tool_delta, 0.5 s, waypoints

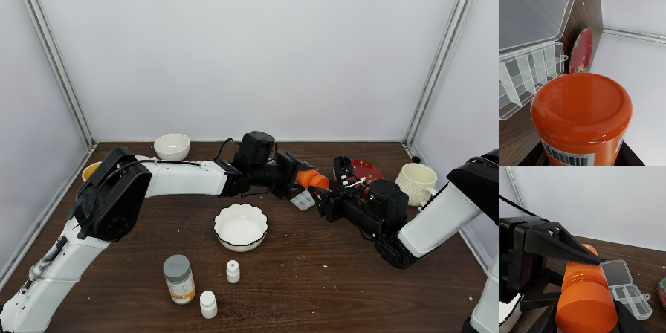R 176 528 568, -52 13 84, 85 6 52, 50. L 144 534 610, 86 37 36, 26 -91 31, 52. Camera 648, 0 63 78, 100 0 0

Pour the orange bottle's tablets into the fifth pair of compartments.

R502500501500501494458 L530504492498505499460
